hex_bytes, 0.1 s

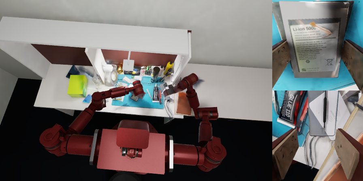R 277 1103 368, -5 99 14, 94 0 35, 40. L 10 1236 388, 0 100 -1, 85 0 -52, 56. Camera 1263, 1 94 33, 100 -1 0

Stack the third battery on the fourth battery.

8008008008008008007598038077F9800800800000
